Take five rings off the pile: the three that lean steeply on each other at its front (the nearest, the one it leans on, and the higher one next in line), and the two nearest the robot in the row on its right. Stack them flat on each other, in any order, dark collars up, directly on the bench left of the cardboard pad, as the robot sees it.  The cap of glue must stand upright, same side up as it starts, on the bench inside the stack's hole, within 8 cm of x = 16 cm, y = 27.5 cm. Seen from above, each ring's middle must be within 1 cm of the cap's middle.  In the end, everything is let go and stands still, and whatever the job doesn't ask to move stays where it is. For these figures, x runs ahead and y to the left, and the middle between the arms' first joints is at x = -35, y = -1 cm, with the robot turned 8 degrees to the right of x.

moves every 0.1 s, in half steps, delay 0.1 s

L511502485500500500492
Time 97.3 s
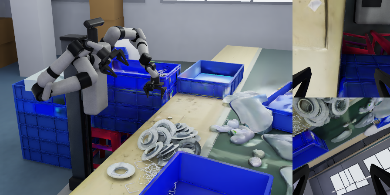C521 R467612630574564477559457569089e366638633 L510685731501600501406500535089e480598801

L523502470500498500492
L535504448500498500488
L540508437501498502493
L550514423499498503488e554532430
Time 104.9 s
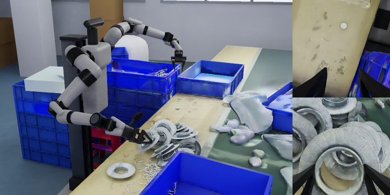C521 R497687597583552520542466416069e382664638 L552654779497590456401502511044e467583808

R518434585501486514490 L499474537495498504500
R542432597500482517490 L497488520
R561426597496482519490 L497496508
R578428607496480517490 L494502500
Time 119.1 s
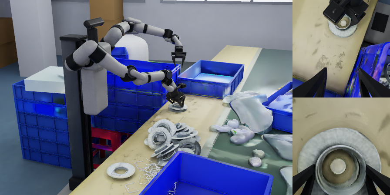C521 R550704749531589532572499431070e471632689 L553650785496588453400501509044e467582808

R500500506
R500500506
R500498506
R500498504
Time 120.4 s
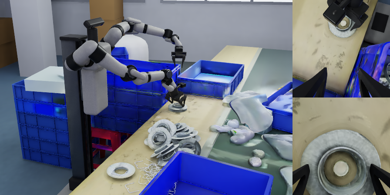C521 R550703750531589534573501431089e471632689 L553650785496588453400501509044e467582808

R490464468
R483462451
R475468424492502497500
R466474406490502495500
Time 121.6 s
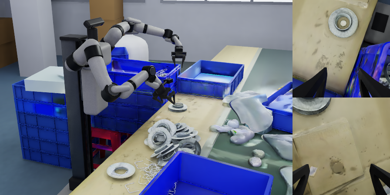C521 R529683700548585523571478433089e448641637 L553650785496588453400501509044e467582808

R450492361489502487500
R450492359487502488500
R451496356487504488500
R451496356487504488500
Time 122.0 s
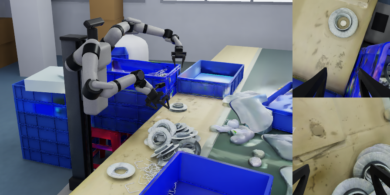C521 R519681675556581518568467435089e428629619 L553650785496588453400501509044e467582808

R451498358487502488500
R448504359487502490500
R451504358487502490500e414402493
R455504357487502490500
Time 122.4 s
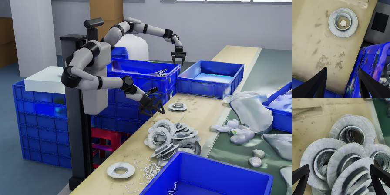C521 R511678648566574513563455437089e407611612 L553650785496588453400501509044e467582808

R460510352487504490500
R464512351487504490500
R474520360488504492500
R482526365488504492500
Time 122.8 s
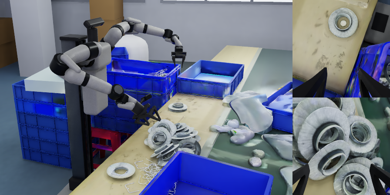C521 R505678621573568507558444441089e397599612 L553650785496588453400501509044e467582808

R497538398493502494500
R506550421
R517550461
R521544483
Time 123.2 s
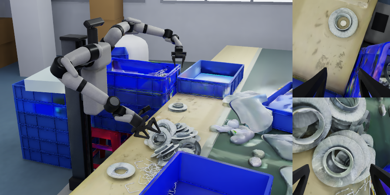C521 R505685600575566502555439443089e398603612 L553650785496588453400501509044e467582808

R519534495
R514526492
R509518495
R507514495
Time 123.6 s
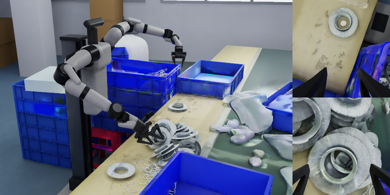C521 R509691598575566503555440442089e401610611 L553650785496588453400501509044e467582808

R503510497e497518499
R501504497e496514500
R495510504
R489512500
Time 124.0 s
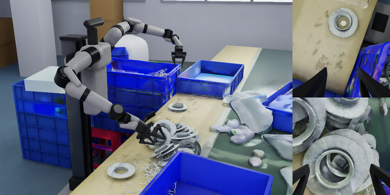C521 R511691598576565504554439442089e401613611 L553650785496588453400501509044e467582808

R492508497
R494504496
R497502497
hold
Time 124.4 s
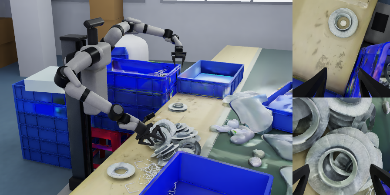C521 R510692597575565503555440442089e401614611 L553650785496588453400501509044e467582808

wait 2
R503512497
R509522495
R514528492
R517526494504500499500
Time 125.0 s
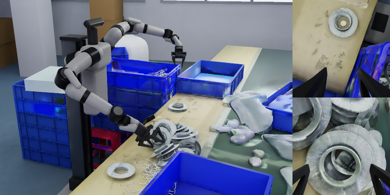C521 R510695596575567503556440443089e402616611 L553650785496588453400501509044e467582808

R516518496
R513510499
R511504500
R508500499
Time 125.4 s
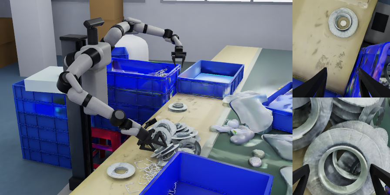C521 R512699595574567504556441442089e403620611 L553650785496588453400501509044e467582808

R506498500502500499468
R504498500502500499468
R506498498499500498482
R504498499499500498490
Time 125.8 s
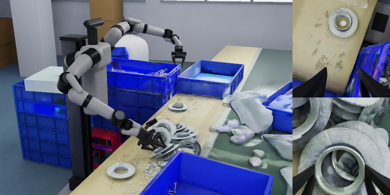C521 R512699595574567504556441442068e403620611 L553650785496588453400501509044e467582808

R498486501499500498490
R491476504500500500490
R481460501
R476448494
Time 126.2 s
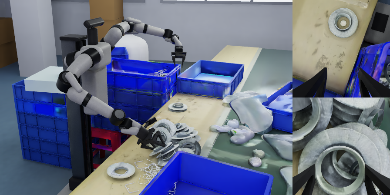C521 R511697596574567505557442442067e402618611 L553650785496588453400501509044e467582808

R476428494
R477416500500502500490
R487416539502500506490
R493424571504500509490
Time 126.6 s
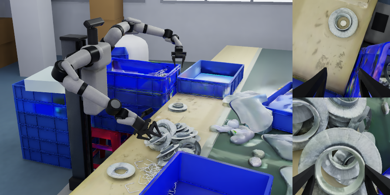C521 R507684598573568505557443441064e399605611 L553650785496588453400501509044e467582808

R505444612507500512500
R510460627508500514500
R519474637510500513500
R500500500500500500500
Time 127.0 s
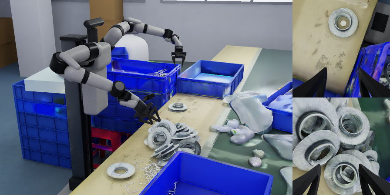C521 R508674619567574507561450439055e397597612 L553650785496588453400501509044e467582808

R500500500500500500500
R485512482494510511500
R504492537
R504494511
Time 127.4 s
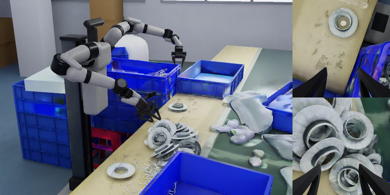C521 R509673622566575507562451438055e398599612 L553650785496588453400501509044e467582808

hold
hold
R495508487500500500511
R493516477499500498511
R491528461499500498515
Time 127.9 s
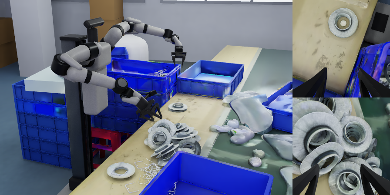C521 R509673622567574508561451438063e398599612 L553650785496588453400501509044e467582808

R490538452497500497510
R490548440494500496515
R493548432493500494511
R496550433495502493511
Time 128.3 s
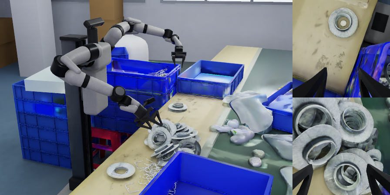C521 R507680612569572507561448440081e398602611 L553650785496588453400501509044e467582808

R501548448496500491506
R506540466497498493500
R507532474496500495500
R511522485
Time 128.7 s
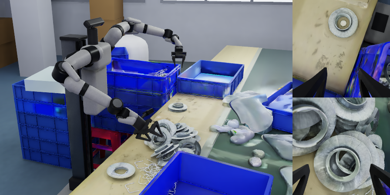C521 R507689601571570504558444441089e399608611 L553650785496588453400501509044e467582808

R512518491
R509514495
R506512498
R504508500
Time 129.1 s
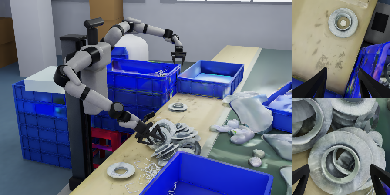C521 R509692598572569503557443441089e401612611 L553650785496588453400501509044e467582808

R503504503
R501502504
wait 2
R506512498499498498500
R513520495
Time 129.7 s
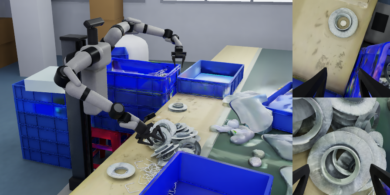C521 R510693598573568504557442442089e401614611 L553650785496588453400501509044e467582808

R515528494501498497500
R516526496
R512522498
R508516499
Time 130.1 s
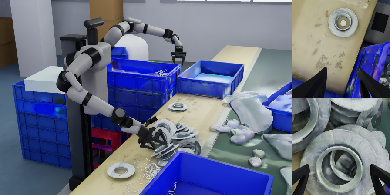C521 R512697596574567504557442442089e403619611 L553650785496588453400501509044e467582808

R504508500
R502504499
R502502499500500500468
R503502501500500500468
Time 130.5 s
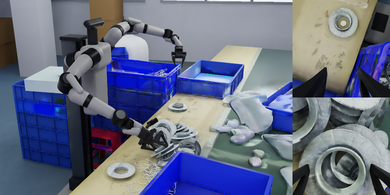C521 R513699596574567504557442442082e404621611 L553650785496588453400501509044e467582808

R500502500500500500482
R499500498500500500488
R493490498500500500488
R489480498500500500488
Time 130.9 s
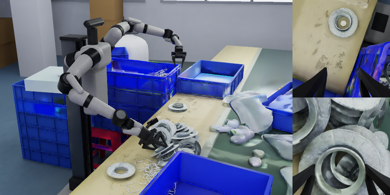C521 R513699596574567505557442442070e404621611 L553650785496588453400501509044e467582808

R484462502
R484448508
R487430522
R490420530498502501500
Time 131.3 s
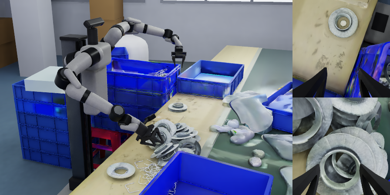C521 R510692598573568506558443442057e401614611 L553650785496588453400501509044e467582808

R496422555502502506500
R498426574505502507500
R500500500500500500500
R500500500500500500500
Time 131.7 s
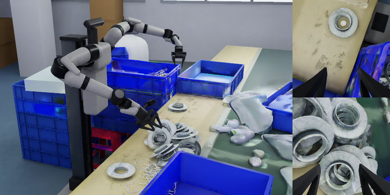C521 R510678609572569508559445442056e398602611 L553650785496588453400501509044e467582808

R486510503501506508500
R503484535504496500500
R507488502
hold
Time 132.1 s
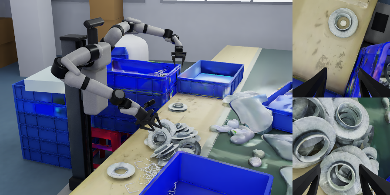C521 R509680609570571507560446441056e398603611 L553650785496588453400501509044e467582808

hold
R499496498
R496504489503506497512
R494510483506510493512
R490520469509518490517
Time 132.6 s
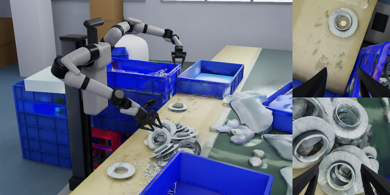C521 R509680608572569507558446439064e398603611 L553650785496588453400501509044e467582808

R488530468511522489512
R489538466515526488517
R492542469516528485512
R498542477515524488507
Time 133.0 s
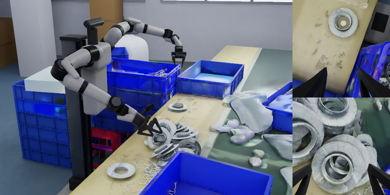C521 R508684600578563500543446427086e398606611 L553650785496588453400501509044e467582808

R502536489513520490500
R506522493510514492500
R507516495505510492500
R508512493502508495500
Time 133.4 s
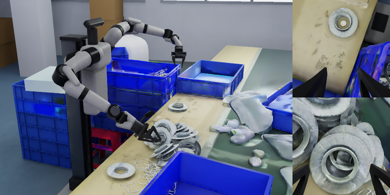C521 R508690597581559495531450419089e399612611 L553650785496588453400501509044e467582808

R507514495503506497500
R504508499
R500504500
hold
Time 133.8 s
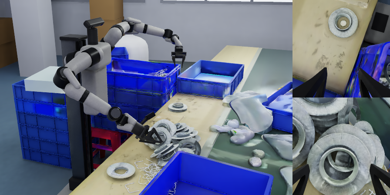C521 R509692597582557494528451418089e400615611 L553650785496588453400501509044e467582808

hold
R507512495
R512524493
R514530492501502497500
R514530497
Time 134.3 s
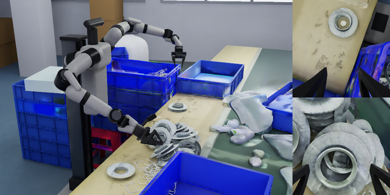C521 R511694595582556492526451417089e401617611 L553650785496588453400501509044e467582808

R511524500
R510516503
R507510502
R503508503
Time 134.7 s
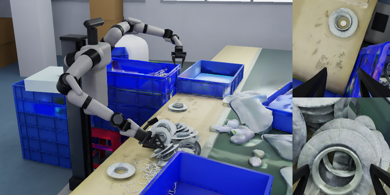C521 R513698594583556492525451416089e403622611 L553650785496588453400501509044e467582808

R502506506500498500468
R501504504500498500468
R499504503500498500482
R499502503500498500487
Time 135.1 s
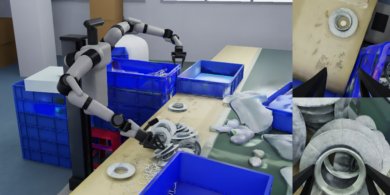C521 R513698594583556492525451416071e403623612 L553650785496588453400501509044e467582808

R499502503498498501487
R499502503498498501487
hold
hold
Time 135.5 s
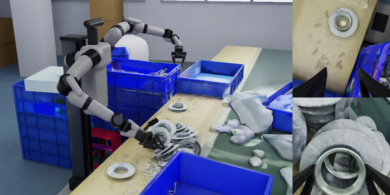C521 R513698594583556493526451417071e403623612 L553650785496588453400501509044e467582808

R496496501
R494490500
R487480499
R485470499
R484460504
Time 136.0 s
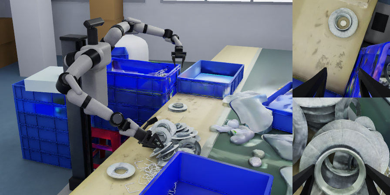C521 R511697594582556493527451417071e402620611 L553650785496588453400501509044e467582808

R490448506
R494436513499502498490
R495432519500502500490
R497436537500500504490
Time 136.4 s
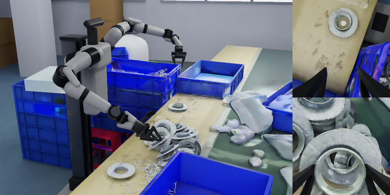C521 R509687598582557495528452417071e399611611 L553650785496588453400501509044e467582808

R499438548500498506490
R508442565501496508490
R513448572502496510490
R523454592504494509490
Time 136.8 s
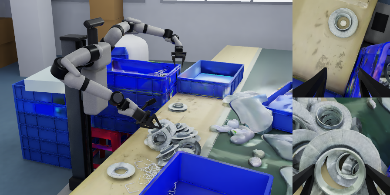C521 R510677610579562498533455417071e398603611 L553650785496588453400501509044e467582808

R527460603504492509490
R539466622506490510490
R545470626507492512490e554572496
R551474637507490512490e576592503
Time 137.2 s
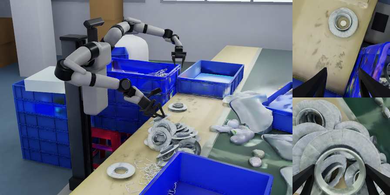C521 R515671630572570503542461418071e404607611 L553650785496588453400501509044e467582808

R553482642509490512490
R550496646509490512490
R557488641506490510490
R552494641507488512490
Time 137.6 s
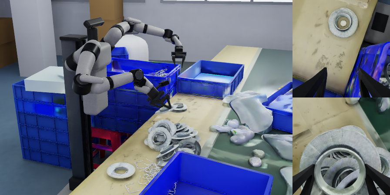C521 R524670657563577511550470419071e423625615 L553650785496588453400501509044e467582808

R549498644507488512490e616566577
R542506642505488513490e607562589
R542512647507488512490
R536522643505490513490
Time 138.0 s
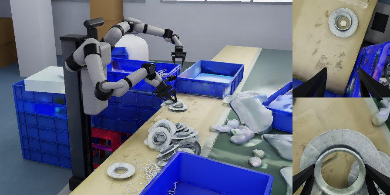C521 R533672685553583519559480422071e445636630 L553650785496588453400501509044e467582808

R534520639505490513490
R534522639505488513490
R534526637503488514490
R531528636504488511490
